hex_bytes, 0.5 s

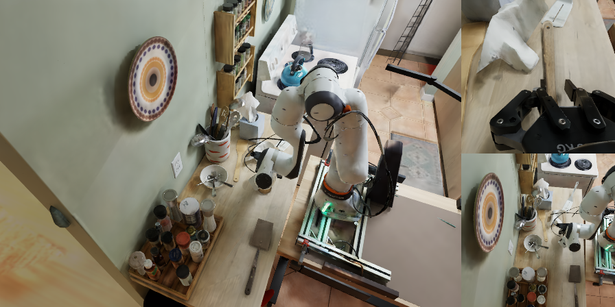R 215 1163 902, 22 68 69, 95 0 -31, 40. Camera 1193, 0 75 66, 100 0 0

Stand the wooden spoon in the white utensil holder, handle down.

7FE80180D7FC7FA7F58C3
